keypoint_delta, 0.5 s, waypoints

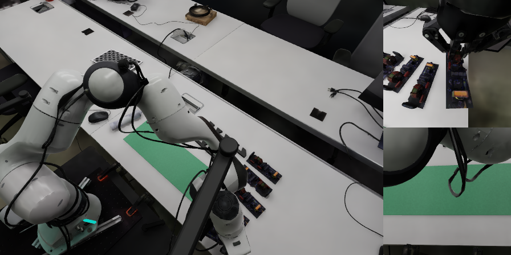R 147 868 103, 19 98 -11, -48 0 -87, 23. Camera 977, 0 82 57, 100 0 0

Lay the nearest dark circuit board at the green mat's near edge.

R491490497486501482508501523
